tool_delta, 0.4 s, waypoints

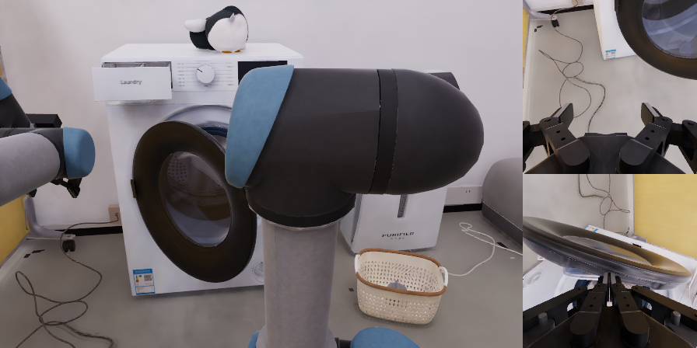R -42 359 943, -62 62 48, -66 -74 12, 1. L -439 369 790, 1 86 50, 100 0 -3, 85. Camera 991, 0 38 92, 100 0 0

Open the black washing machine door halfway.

R565518497501494504499 L501500499499499500501
